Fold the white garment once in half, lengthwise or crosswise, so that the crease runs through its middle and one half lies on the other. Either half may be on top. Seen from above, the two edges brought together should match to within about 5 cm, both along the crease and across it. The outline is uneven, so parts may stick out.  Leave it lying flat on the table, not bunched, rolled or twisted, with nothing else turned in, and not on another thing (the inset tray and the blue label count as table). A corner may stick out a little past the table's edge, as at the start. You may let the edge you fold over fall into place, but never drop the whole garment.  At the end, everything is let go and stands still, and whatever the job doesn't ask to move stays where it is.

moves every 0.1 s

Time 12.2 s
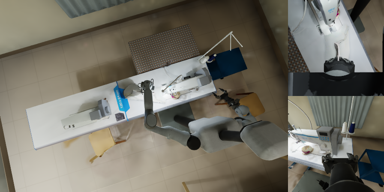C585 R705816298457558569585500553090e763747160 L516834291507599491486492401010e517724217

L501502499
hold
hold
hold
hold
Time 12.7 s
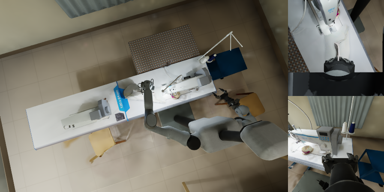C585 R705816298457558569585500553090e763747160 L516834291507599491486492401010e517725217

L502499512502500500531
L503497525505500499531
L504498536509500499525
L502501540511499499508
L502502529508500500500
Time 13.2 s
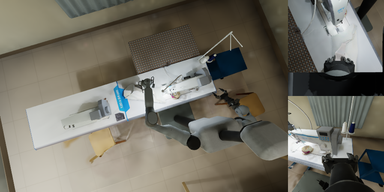C585 R705816298457558569585500553090e763747160 L518836304509600502486503401040e519726221

L501500529508500500500
L502499536511500499500
L502498527508500499500
L496483506508499499500
L492467495511499499500
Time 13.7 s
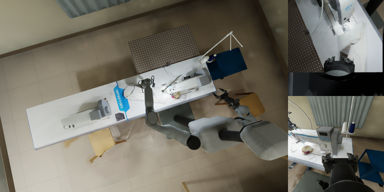C585 R705816298457558569585500553090e763747160 L518835312511598516487518402040e518727218

L487456481513500499500
L490454474514501499500
L490453470513500499500
L491451472512501499500
L496466488508501499500
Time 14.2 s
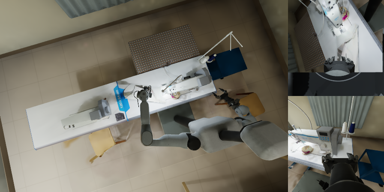C585 R705816298457558569585500553090e763747160 L511816297513593534488536407040e511723187

L499484500503500500500
L502491506
L500491506
L499491506
L499492506
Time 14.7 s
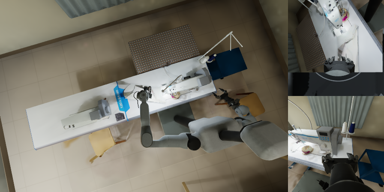C585 R705816298457558569585500553090e763747160 L512814297513593535487537408040e511723185

L499495504
L499497502
L499498501
hold
hold
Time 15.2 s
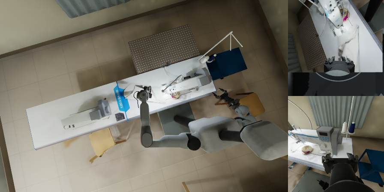C585 R705816298457558569585500553090e763747160 L512813298513592536487537408040e511723185

hold
hold
hold
hold
hold
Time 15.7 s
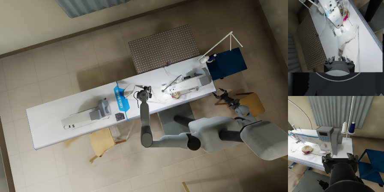C585 R705816298457558569585500553090e763747160 L512813298513592536487537408040e511723185

hold
hold
hold
hold
hold
